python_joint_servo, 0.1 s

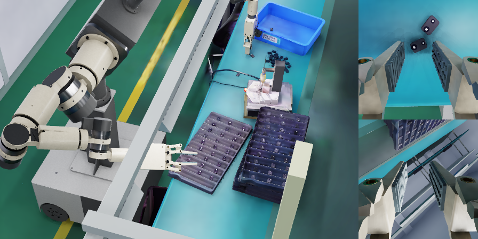R joints 70 1 122 120 133 2 -15, 592 -468 289, 81 49 -32, -22 77 60, 24. L joints -51 51 36 -94 -102 64 -47, 589 442 26, 0 0 -100, -3 -100 0, 30. Base. Head 0 60. Camera 925 -1649 1761, -21 66 -72, 95 30 0
right.servo_j([1.215, 0.024, 2.122, 2.095, 2.325, 0.043, -0.256])
right.gripper.move(0.024)
left.servo_j([-0.893, 0.896, 0.634, -1.641, -1.787, 1.115, -0.813])
left.gripper.move(0.030)
base.move(0.000, 0.000, 0.000)
head.move(0.001, 1.046)

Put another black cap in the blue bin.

left.servo_j([-0.880, 0.899, 0.639, -1.639, -1.778, 1.102, -0.815])
head.move(0.001, 1.048)
